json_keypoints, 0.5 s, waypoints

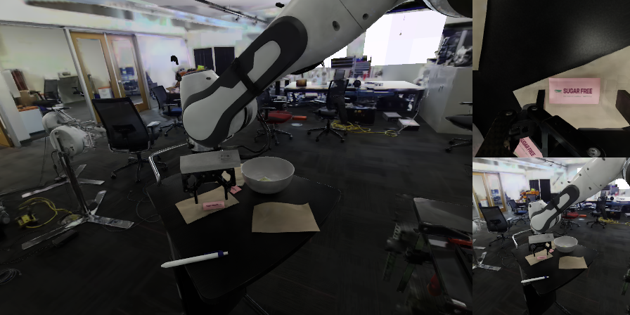R 729 15 27, 0 0 -100, 82 57 0, 80. Camera 417 452 401, 41 -81 -42, -90 -44 -5
{"arm": {"points": [728.9, 15.2, 146.7, 687.2, -13.3, 26.8, 769.9, 43.6, 26.6]}}

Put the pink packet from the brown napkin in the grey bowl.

{"arm": {"points": [728.8, 14.1, 124.2, 687.0, -14.4, 4.3, 769.7, 42.6, 4.0]}}
